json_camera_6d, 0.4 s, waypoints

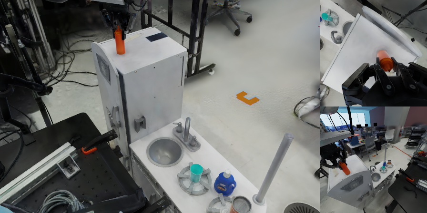R -154 -269 993, -3 80 60, -94 -23 25, 33. Camera 924, 0 -74 -67
{"arm": {"position": [-0.154, -0.269, 0.993], "rotation": [-0.339, 0.554, -0.760, -0.940, -0.228, 0.254], "gripper": 0.033}}

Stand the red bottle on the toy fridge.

{"arm": {"position": [-0.154, -0.269, 0.993], "rotation": [-0.339, 0.554, -0.760, -0.940, -0.228, 0.254], "gripper": 0.074}}
